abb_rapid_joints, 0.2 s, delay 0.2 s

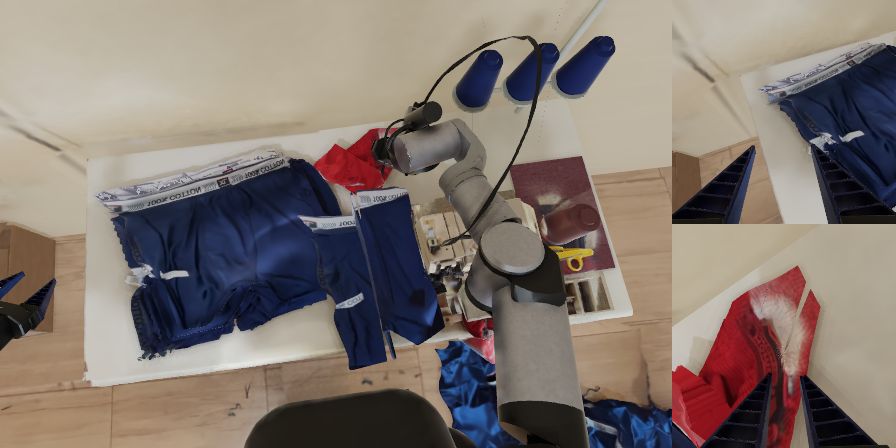R joints -76 -31 71 -29 -89 49 -53, 583 -207 21, 38 11 -92, -38 -89 -26, 29. L joints -51 122 -91 -105 31 -25 29, 368 476 223, 74 -27 -62, -34 -94 0, 58. Camera 189 -27 978, 26 -4 -96, -14 -99 0
T_ROB_R: MoveAbsJ [-75.5,-31.2,70.8,-29.3,-89.5,49.0,-52.5], vmax, fine, tool0;
T_ROB_R: g_MoveTo 29.3;
T_ROB_L: MoveAbsJ [-50.8,121.9,-90.8,-104.6,31.2,-25.4,28.9], vmax, fine, tool0;
T_ROB_L: g_MoveTo 57.7;

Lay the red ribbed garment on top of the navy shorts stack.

T_ROB_R: MoveAbsJ [-77.0,-37.0,71.8,-39.1,-87.9,51.4,-46.3], vmax, fine, tool0;
T_ROB_R: g_MoveTo 30.0;
